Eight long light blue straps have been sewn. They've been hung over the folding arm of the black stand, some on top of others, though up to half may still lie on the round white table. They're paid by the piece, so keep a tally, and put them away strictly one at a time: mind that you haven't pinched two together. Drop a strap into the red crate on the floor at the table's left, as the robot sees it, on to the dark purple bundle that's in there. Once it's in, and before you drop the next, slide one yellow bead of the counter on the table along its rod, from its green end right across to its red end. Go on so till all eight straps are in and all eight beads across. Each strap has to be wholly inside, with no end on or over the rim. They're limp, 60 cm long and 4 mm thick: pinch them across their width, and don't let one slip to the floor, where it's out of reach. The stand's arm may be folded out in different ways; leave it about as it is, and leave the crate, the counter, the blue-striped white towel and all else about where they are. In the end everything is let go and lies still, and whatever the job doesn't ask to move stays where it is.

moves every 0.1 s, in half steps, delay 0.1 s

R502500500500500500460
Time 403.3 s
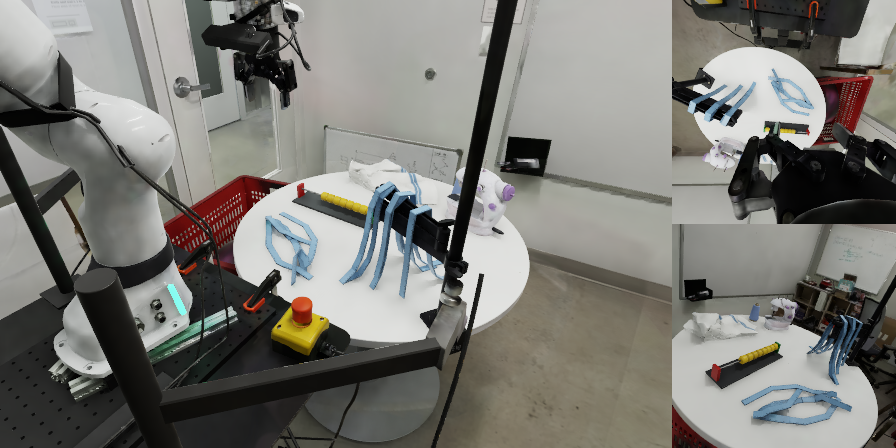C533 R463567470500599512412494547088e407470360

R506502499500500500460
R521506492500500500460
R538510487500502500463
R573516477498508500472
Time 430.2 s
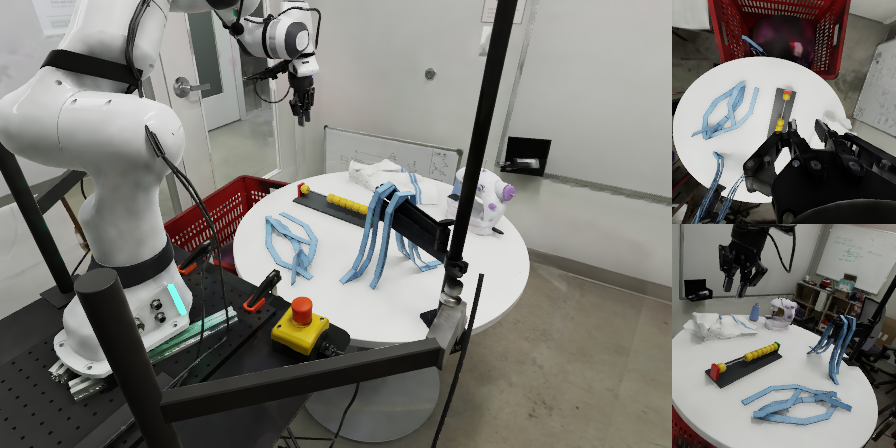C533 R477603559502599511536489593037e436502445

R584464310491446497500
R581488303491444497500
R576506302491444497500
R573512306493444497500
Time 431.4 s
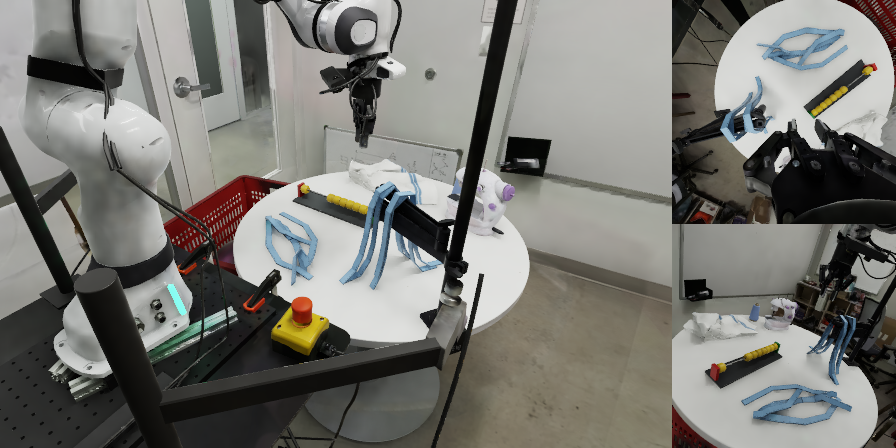C533 R519596488497600502477498597037e444478411

R577512328497456494500
R577514330497458494500
R565534352499466494500
R551552375499472494500
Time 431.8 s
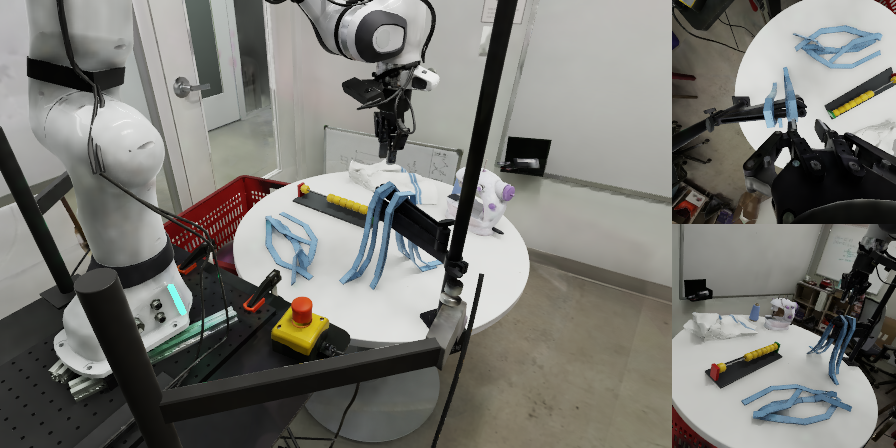C533 R533596464497600500463499593037e447476405

R530564416499478494500
R515572449499482494500
R505566473501484494500
R501558484501484496500
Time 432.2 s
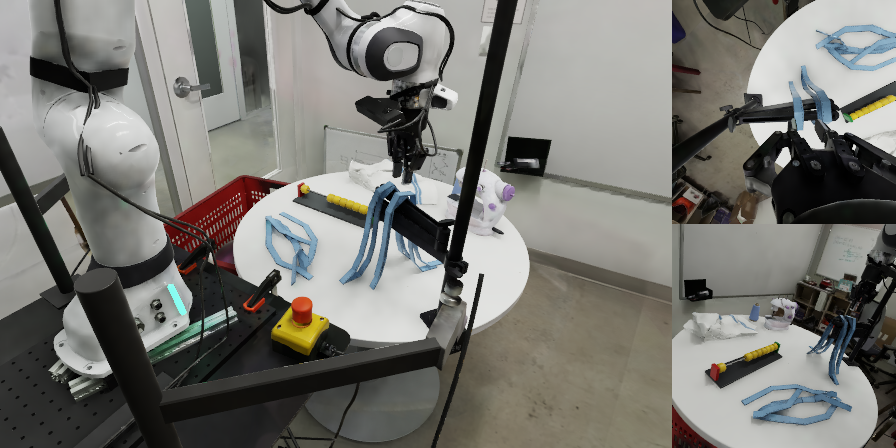C533 R539603451497600499459500591037e449477403

R500544488501486496500
R500534488501486496500
R500524490503486495500
R500518490503486495500
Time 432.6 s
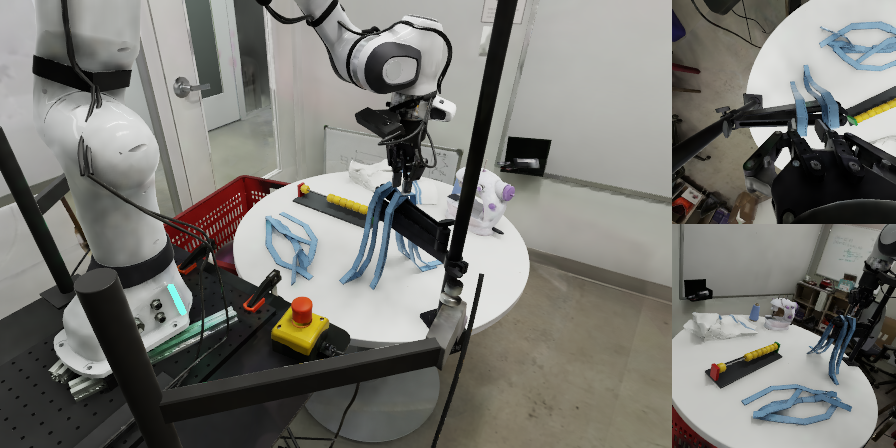C533 R539607451498600499459500591037e451478405

R498516490503486495500
R498516488503488495500
R498516488502488498500
R496514489502490498500
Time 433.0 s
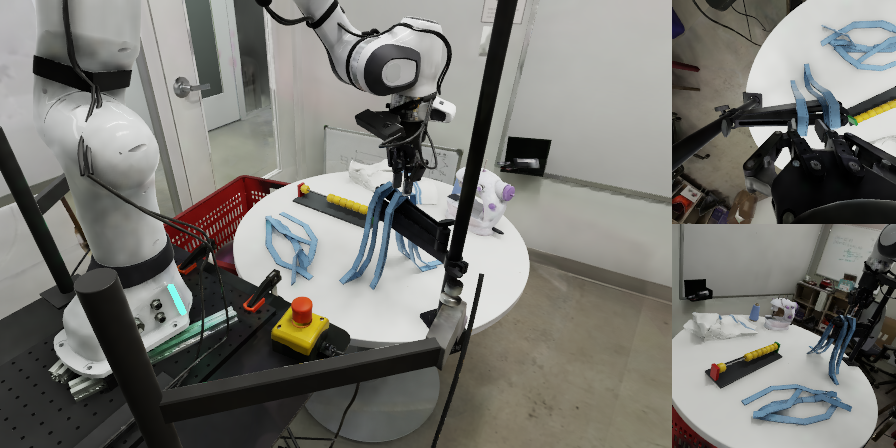C533 R539608451499600499457500590037e452478405

R497508494502492498500
hold
hold
R498496500
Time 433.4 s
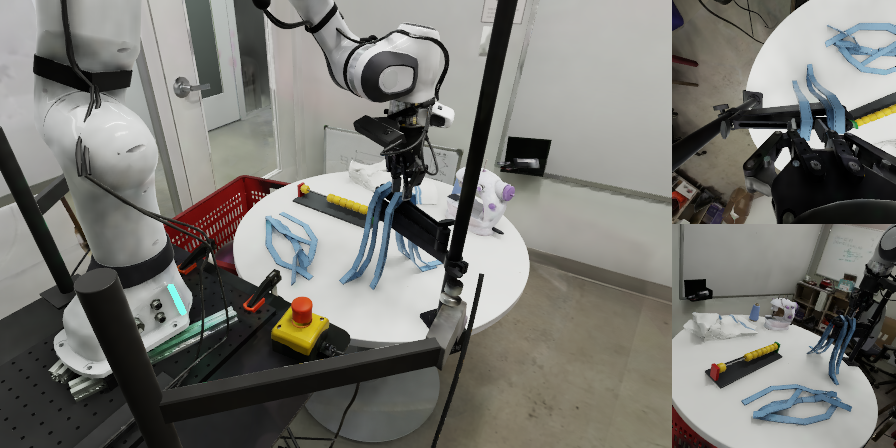C533 R539610449500600500454500589037e452478405

R500494500
R500494498
R500494498
R500496500
R498496500
hold
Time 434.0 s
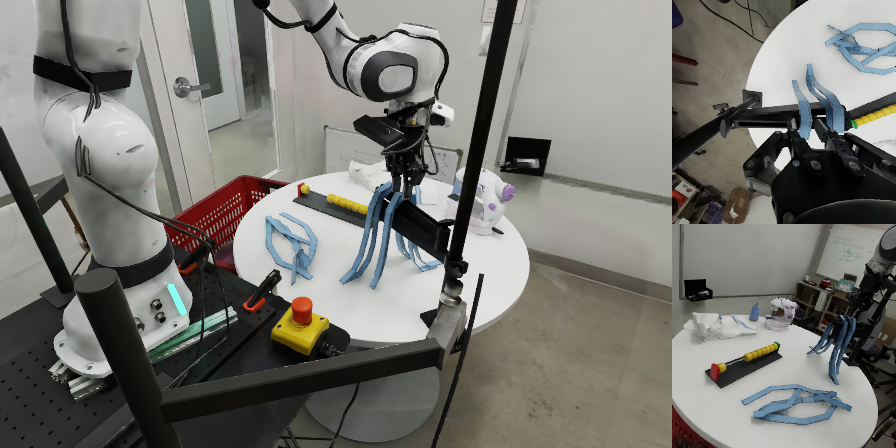C533 R539610450500600500453500588037e452478405

hold
hold
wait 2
R498500498498500500463
R500500498500500500463
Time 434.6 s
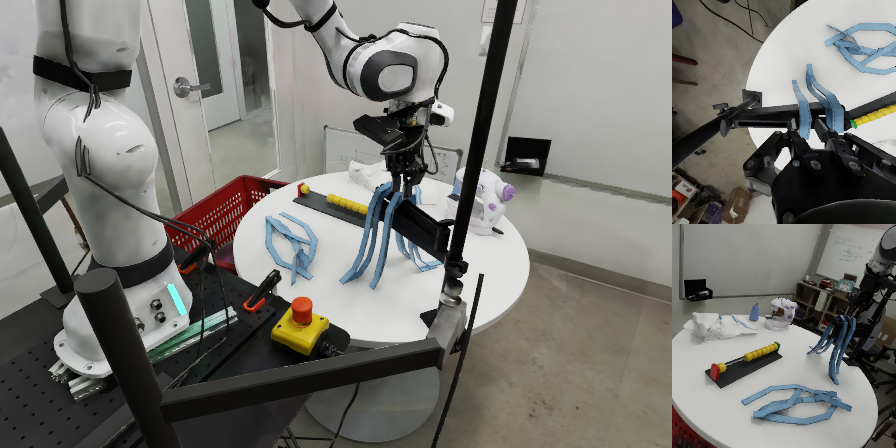C533 R539610450500600500453500588035e452478404

R500500498500500500467
R500500498500500500476
R500500498500500500481
R500500498500500500481
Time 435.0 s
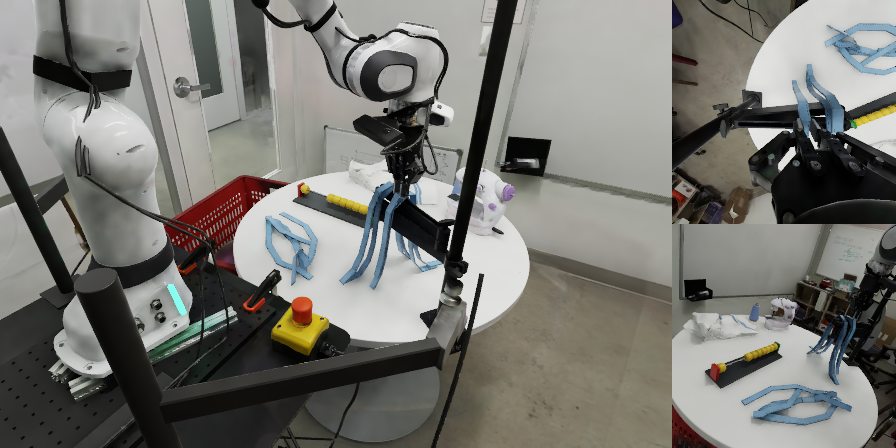C533 R539610450500600500453500588019e451478404

R500500500500500500481
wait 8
R502492500
R502486500
R500468500
R500454500
R492424512
R486398523
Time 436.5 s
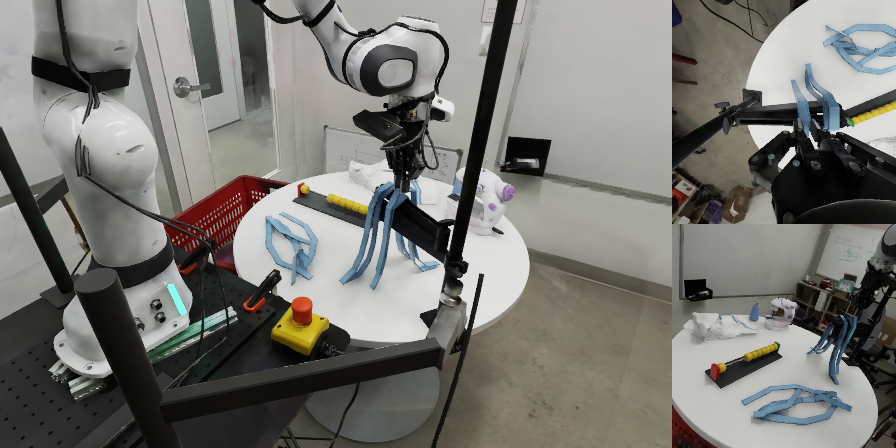C533 R539607450500600501453499588019e450477403

R483406531
R484424535
R487452529
R492474522
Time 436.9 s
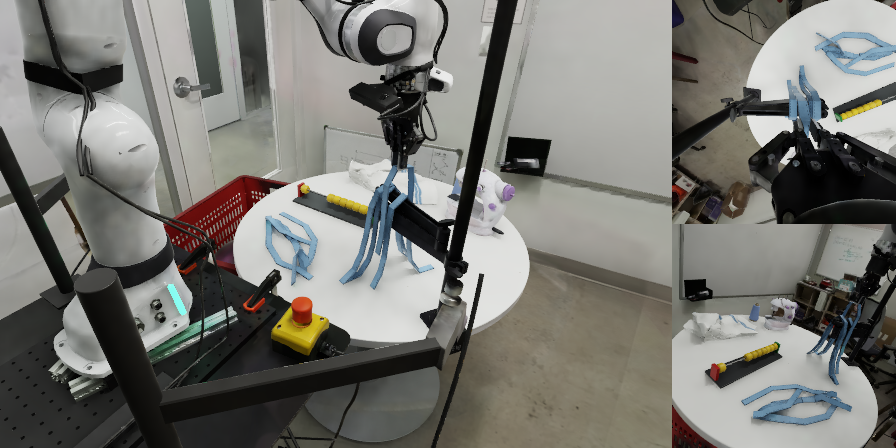C533 R536593454500600502452498588019e444474399

R499490514494504501490
R504496509494504501490
R505498507
R505498507
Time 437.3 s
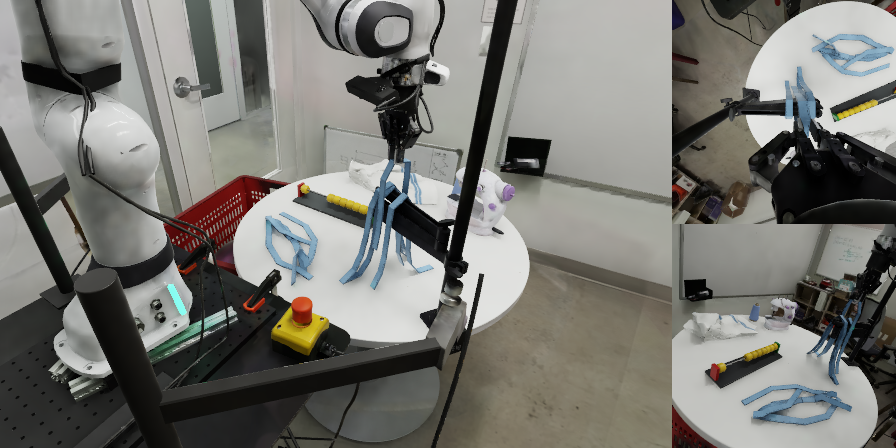C533 R535591455500600502453499588019e443473398

R508498509
R508498509
R508498509
R507502507
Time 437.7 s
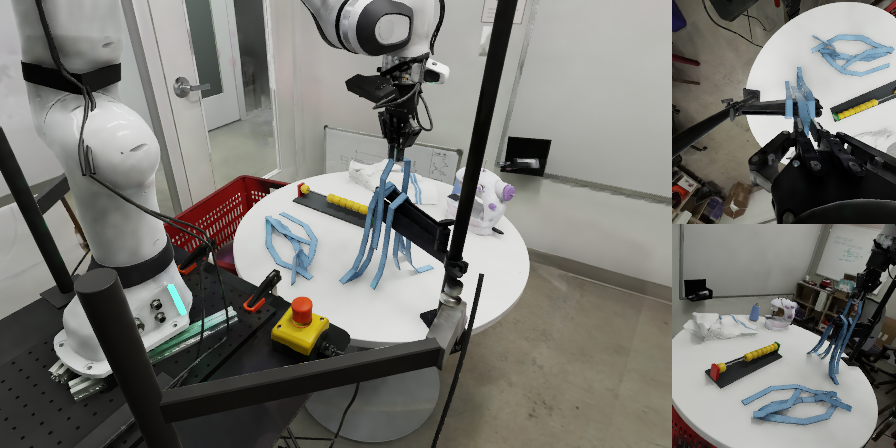C533 R535591455500600501453499588019e443473398

R507506503
R506506499
R504504497
hold
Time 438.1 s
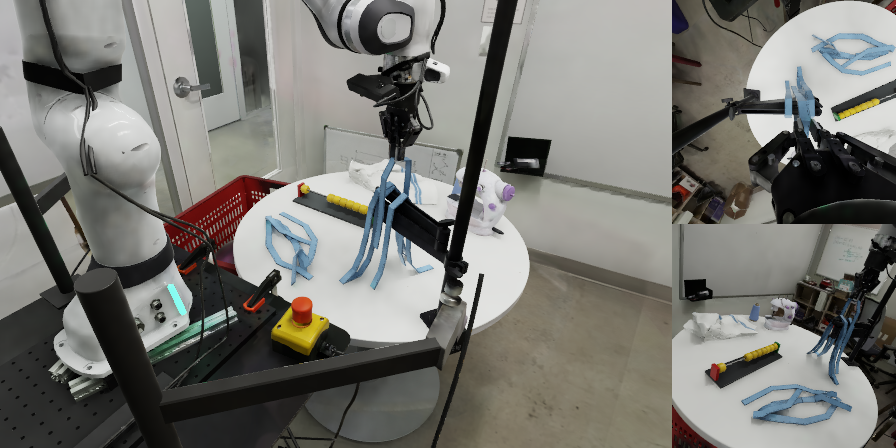C533 R535591456500600500454500589019e444473399

hold
hold
hold
hold
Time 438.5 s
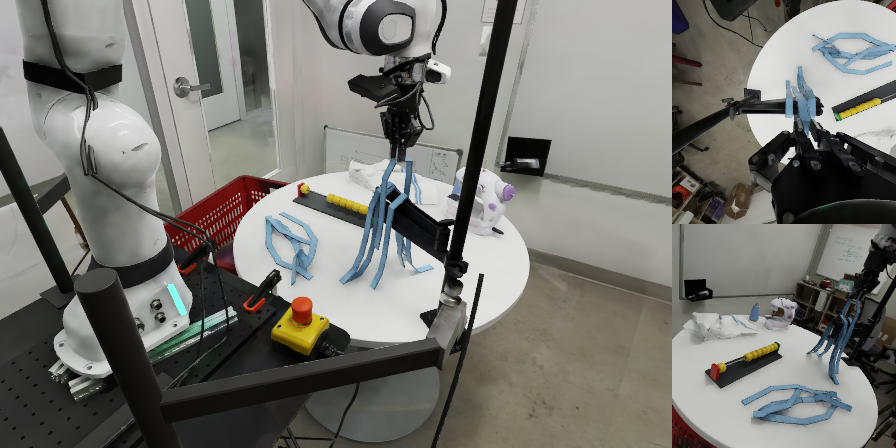C533 R536591456500600499454500589019e444474399

hold
hold
hold
hold
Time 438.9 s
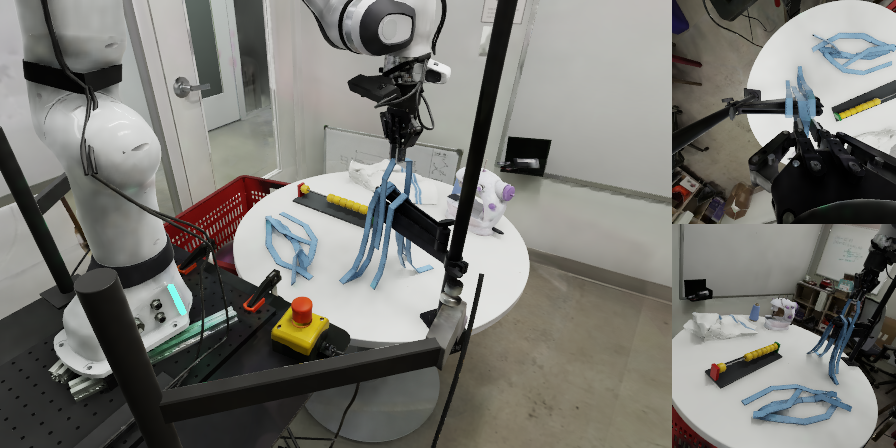C533 R536591456500600499454500589019e444474400

hold
hold
hold
R498486498
R498476498
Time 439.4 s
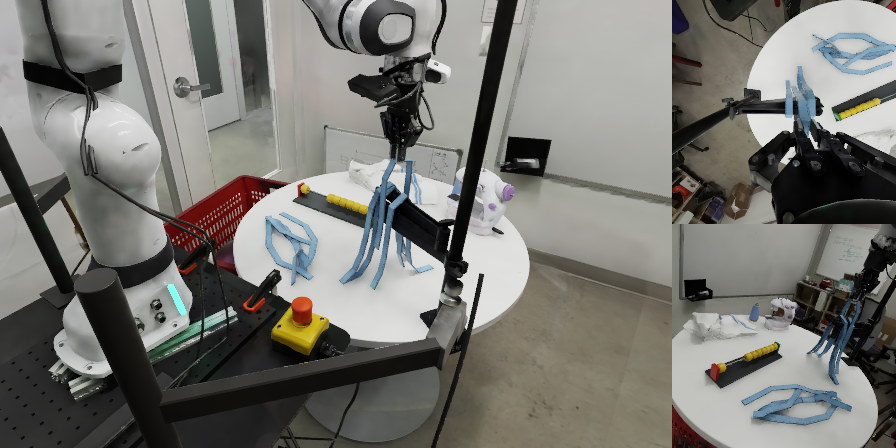C533 R536591456500600499454500589019e444474399

R498446500
R500422500
R500386502
R502360502
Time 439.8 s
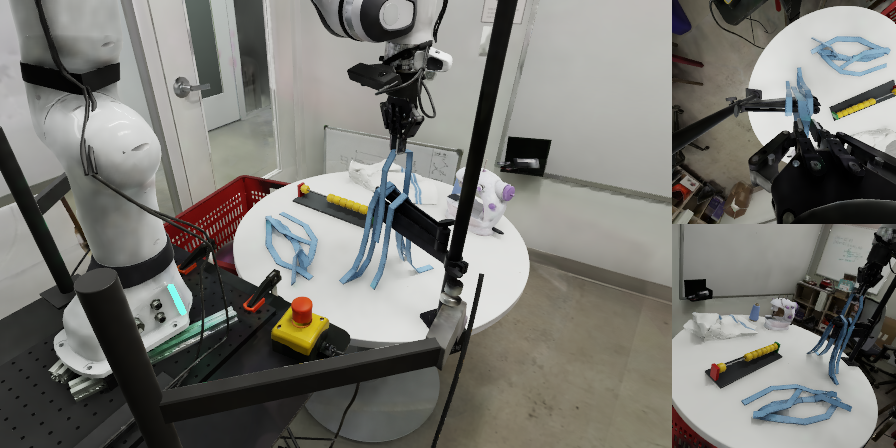C533 R535586456499600499453500588019e442473398

R500336502
R499322504
R492316510
R489316518
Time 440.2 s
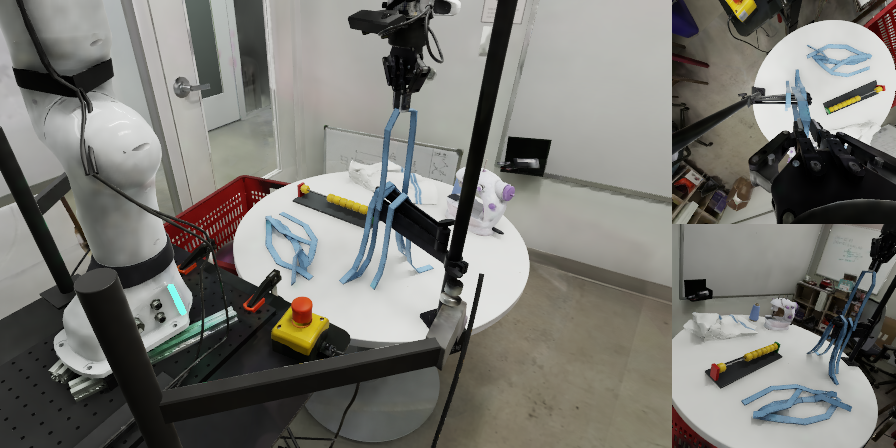C533 R535559455499600500453500588019e436470391

R474326535
R460334552
R429376582
R405414606498498500490
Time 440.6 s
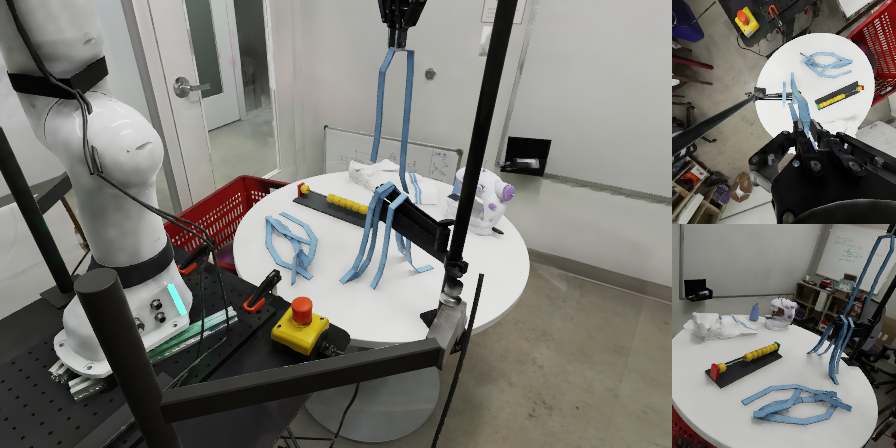C533 R529531459499600501453499588019e432469388

R386468624
R377504632
R373532630
R370548627500500500490
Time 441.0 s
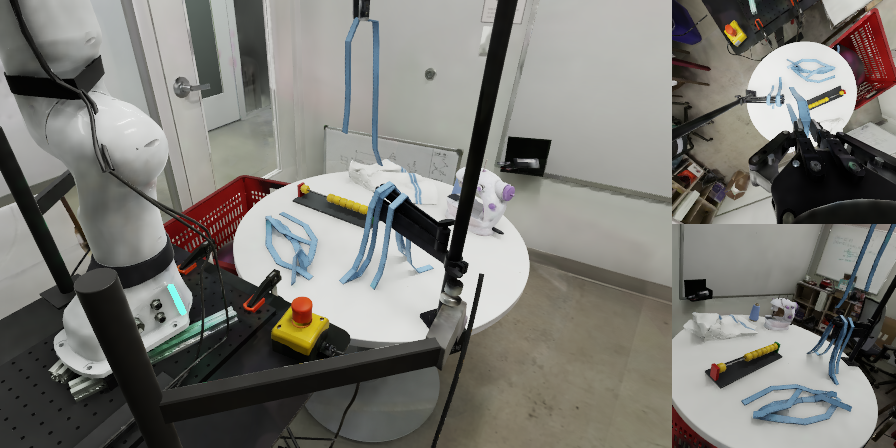C533 R511522476499600500452500588019e429468390

R372562624
R376570628502498498490
R377578630
R379582631
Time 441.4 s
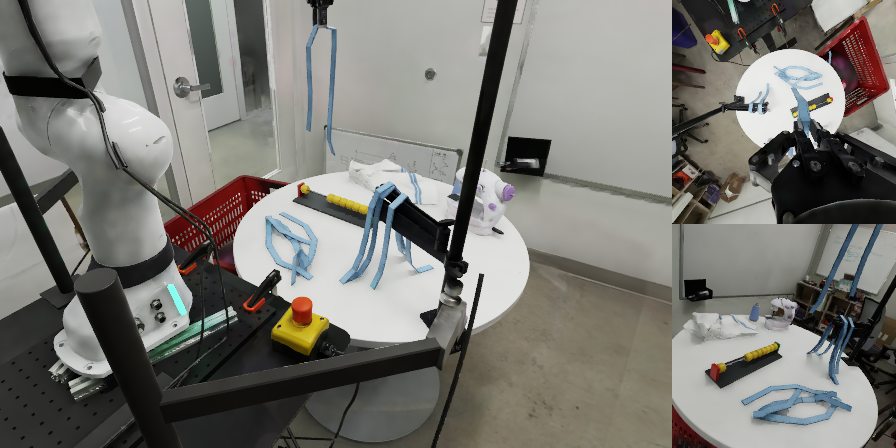C533 R490528493499600498451501587019e426468393

R379584631504500499490
R379582631
R379582631504498501490
R379580633
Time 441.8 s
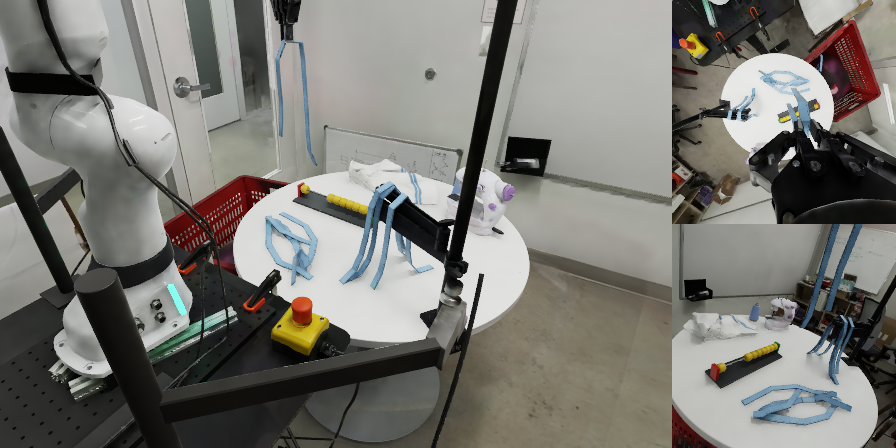C533 R472537509500600498450502587019e426469398

R380578637
R379576641504498499490
R378576646
R378576648
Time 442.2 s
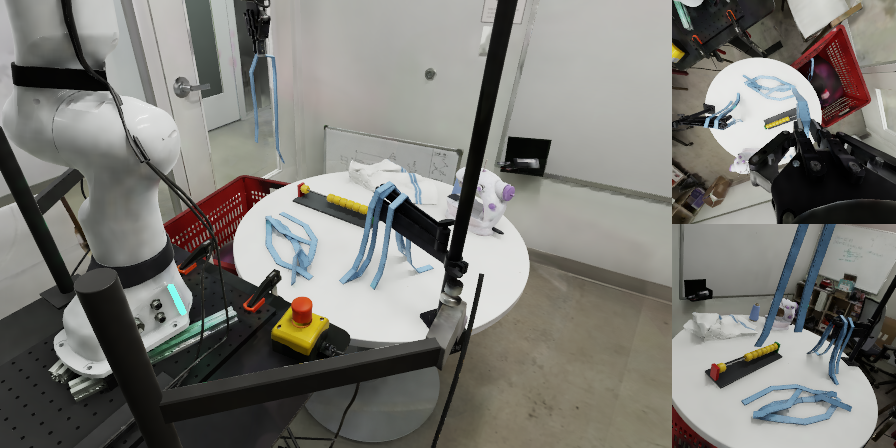C533 R449549527500600498448502585019e426473410

R380584647
R382592647505500503490
R387610642
R392624637503500504490
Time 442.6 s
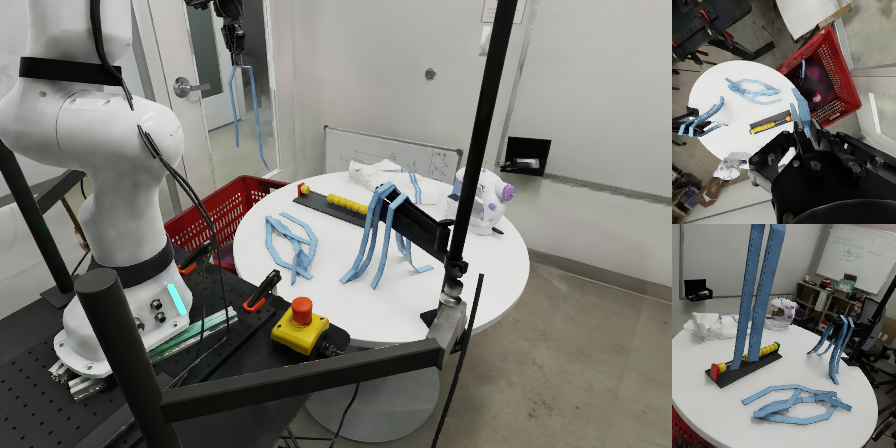C533 R432558542501600498447502585019e425479423

R401642627
R408654622503500506490
R418666612507500505490
R425674605509500505490
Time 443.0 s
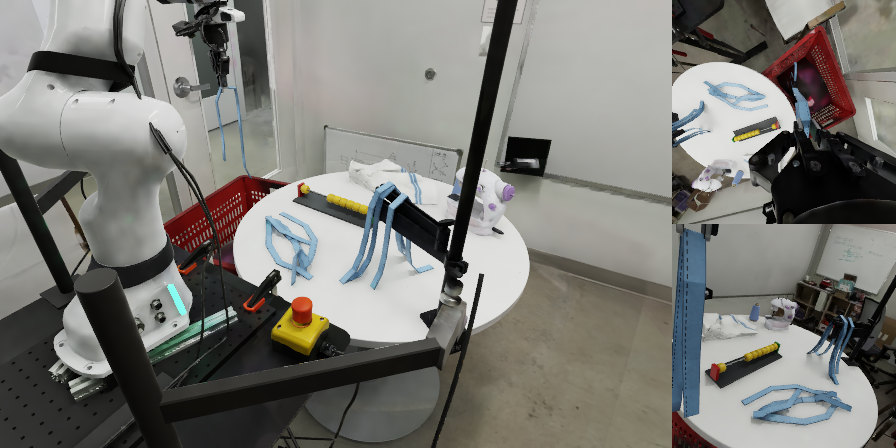C533 R414579558502600498446503584019e422493440

R437662592511500504490
R444646583513500506490
R456616571517502505490
R466592559517502505490
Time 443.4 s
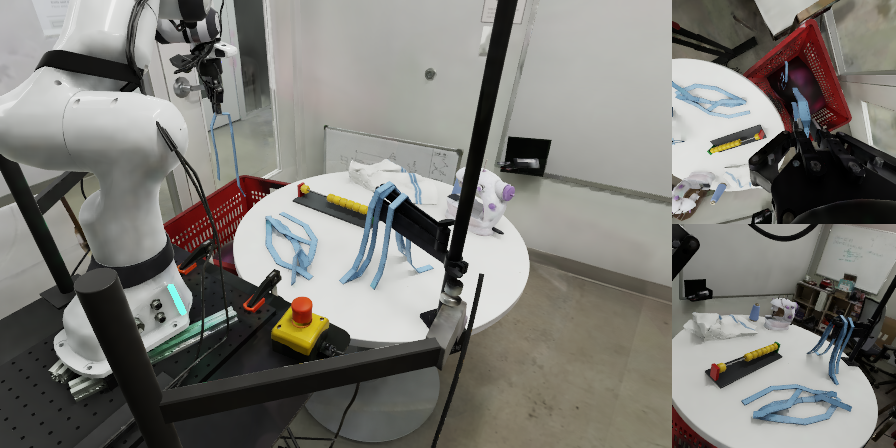C533 R403602568501600502444499583019e418506451

R477564545513504504490
R486546535509504503490
R493528528507504503490
R496520523507504503490
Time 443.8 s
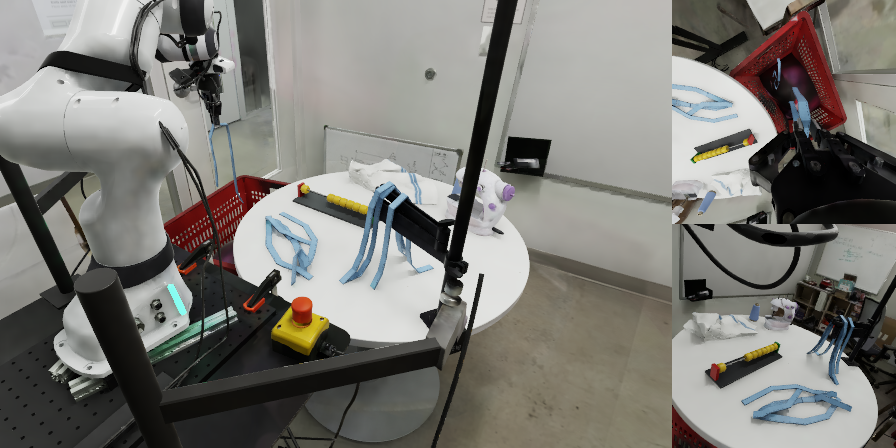C533 R400610573500600506444495583019e417512454

R500516520505504503490
R499518516505504503490
R499518516
R499520514
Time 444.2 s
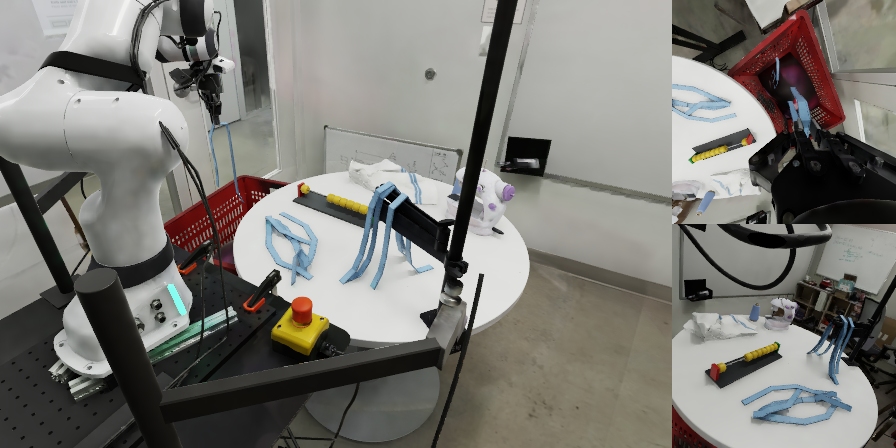C533 R400610574500600507444494583019e417513454

R498518513
R499514508
R499506506
hold
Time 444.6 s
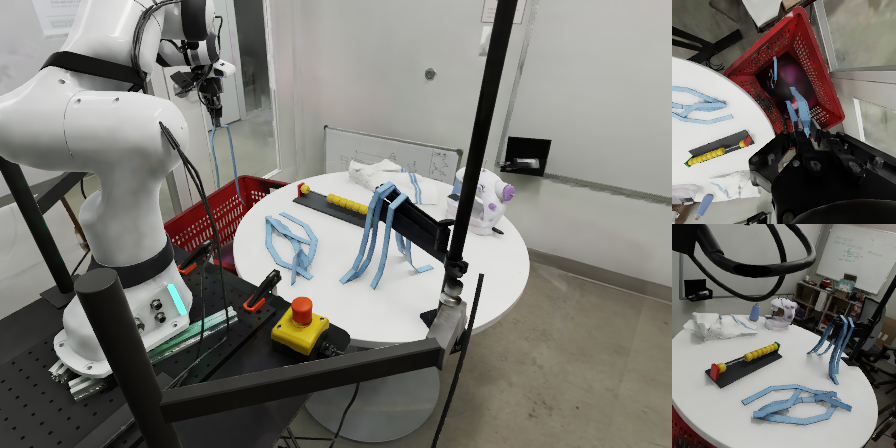C533 R400613575499600508445493583019e417514455

R498496500
R500496498
R499498496
R499498496
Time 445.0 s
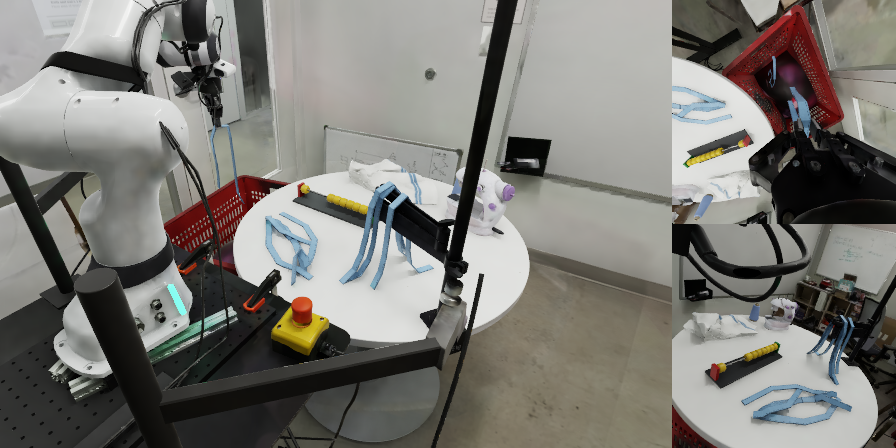C533 R400613576499600509445492583019e417515455

R499498496
R499498496
R499498496
R499498496
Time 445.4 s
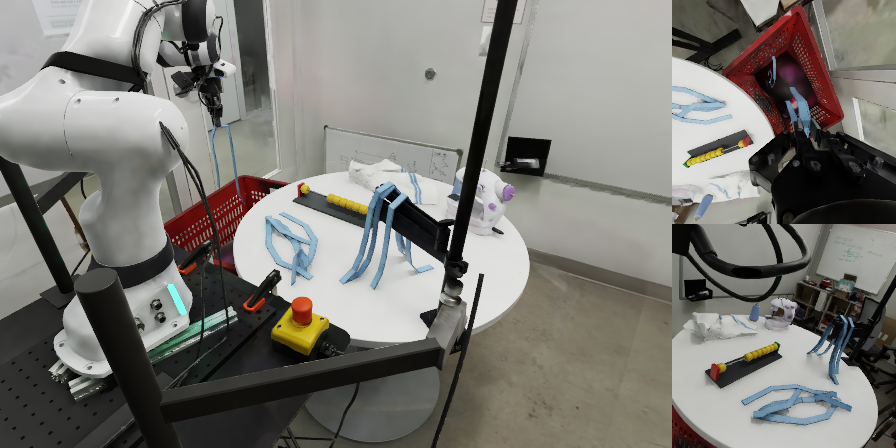C533 R400613576499600509446492583019e417515455

R499498496
R499498496
R501498496
R501498496
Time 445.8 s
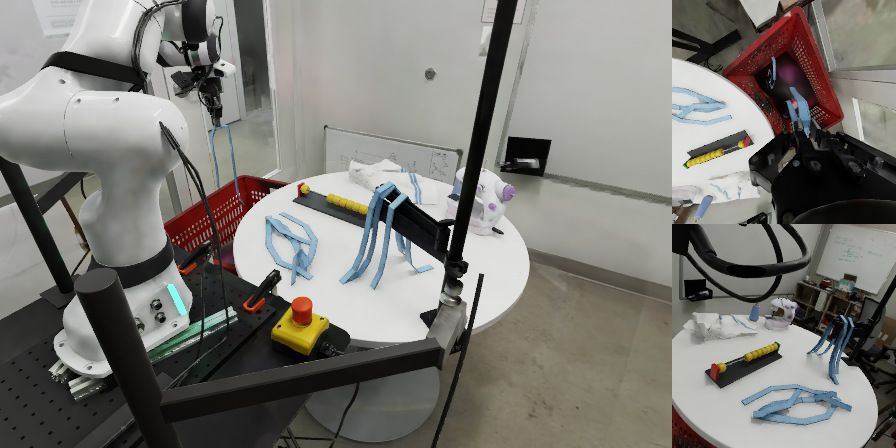C533 R399613576499600509446492584019e417515455

R501498496
R501498496
R501498496
R499498496500498500537
R499498496500498500537
R499498496500498500537
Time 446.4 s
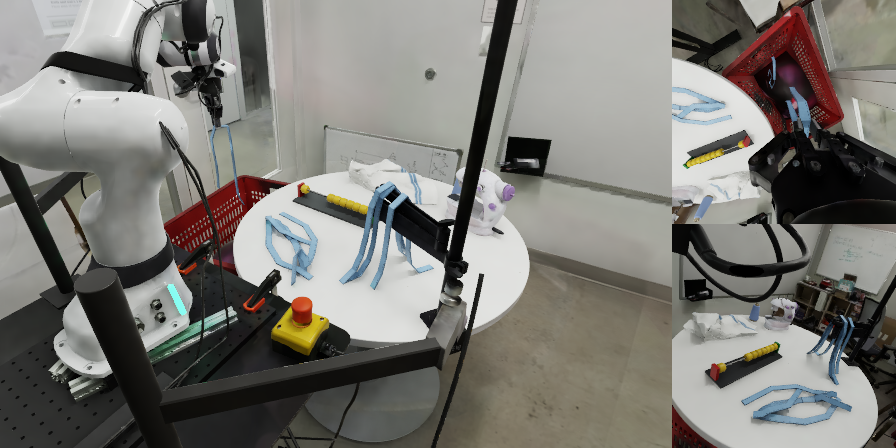C533 R399613576499600509446492584024e417515455

R499500496498498500527
R499502494498498500518
R499504494498498500509
R499502496
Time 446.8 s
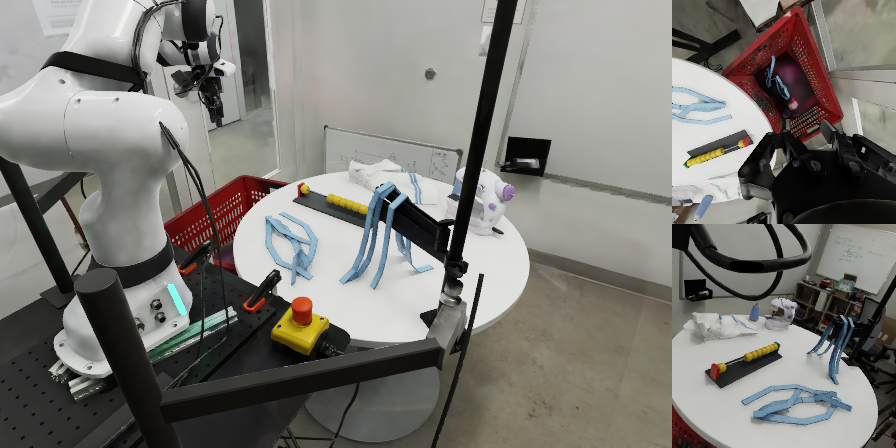C533 R399612576499600509446492584055e417515455

hold
hold
hold
hold
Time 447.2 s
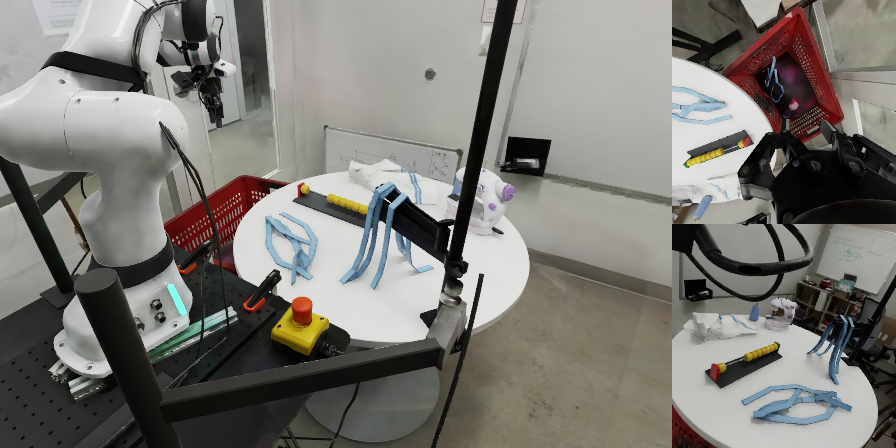C533 R399613575499600508445492583056e417515455

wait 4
R513504496500512500500
R525508492500524500500
R559520479502540500500
R586528470502550500500
R621538460504560501500
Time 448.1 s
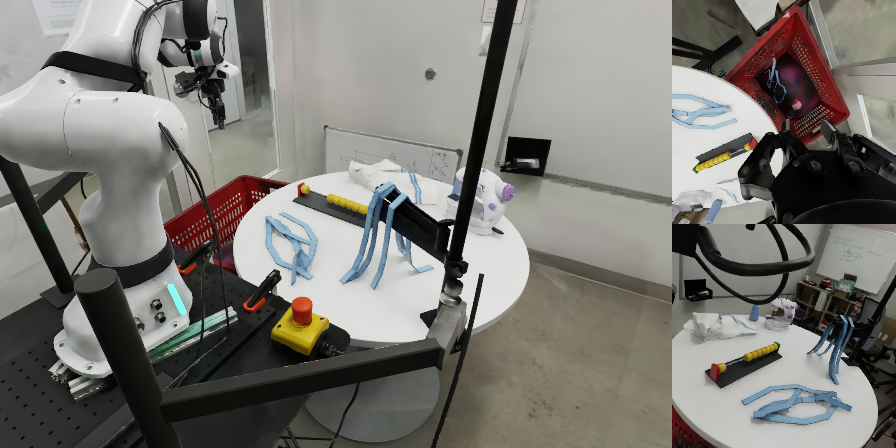C533 R404614574498600507454493589056e419514455

R643544450506566501500
R657546444506572501500
R657546437506574501500
R654544438506576501500
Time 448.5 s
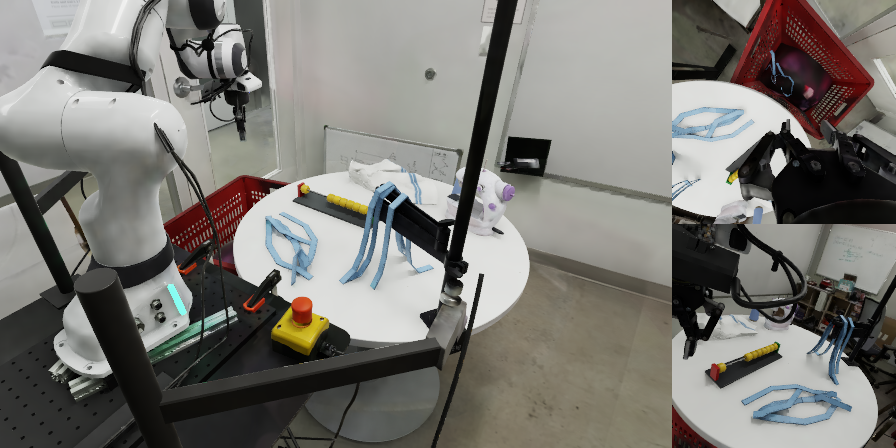C533 R423620568499600508480492598056e424510453

R650544439506576501500
R648544441506572501500
R647544445506570501500
R647544447506566499500
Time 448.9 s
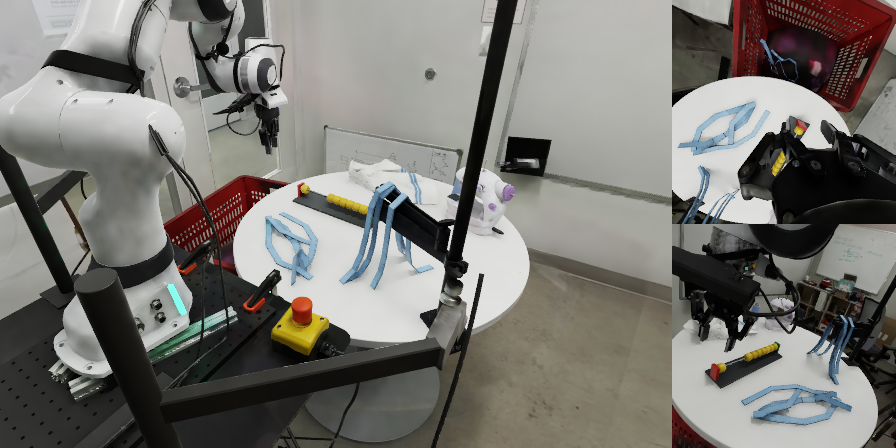C533 R448628558501600508516492598056e430507450

R648544451506562499500
R648550455506552499500
R648558462506544499500
R639586471506528497500
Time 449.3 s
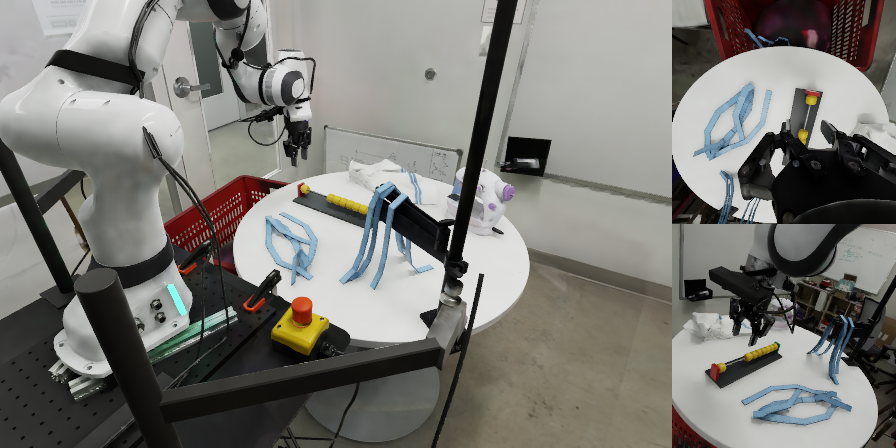C533 R475635547502600507548493587056e438508449

R629610481506516497500
R596626501507508495500
R571632520507502495500
R541618537507500495500
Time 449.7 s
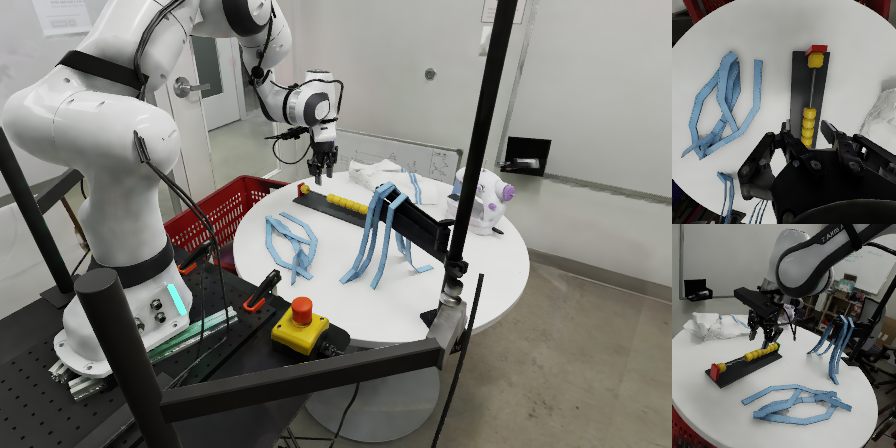C533 R492646538503600506557493582056e446514449

R522602545508498497500
R515576548508498497500
R512558547508496497500
R513540540508498497500
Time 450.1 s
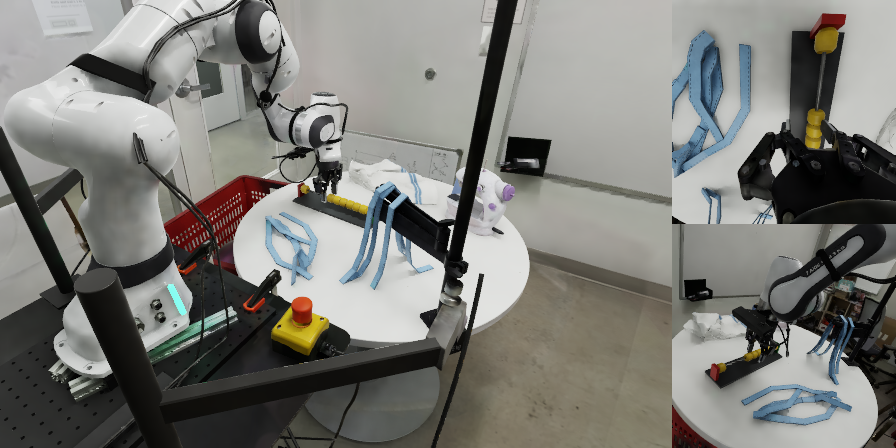C533 R496662539503600506557493582056e449526453

R510534533506498497500
R509528529506498497500
R507522525506498497500
R504518524
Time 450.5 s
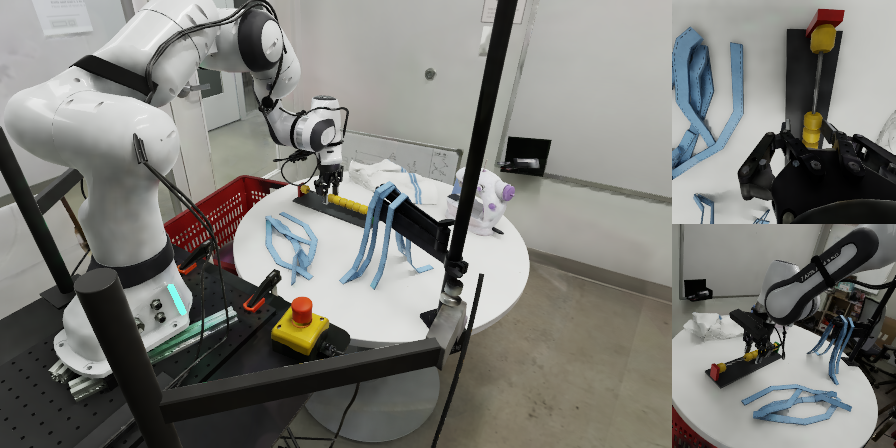C533 R497665540504600507557492582056e450530454

R504516524
R504516524
R504514522
R503512516
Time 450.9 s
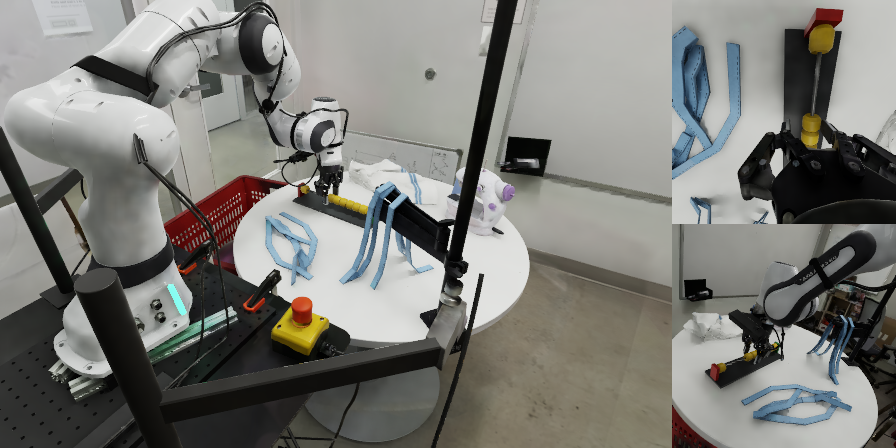C533 R497666542504600508557491582056e450531454

R504506509
R501500506
R500496502
R500494498
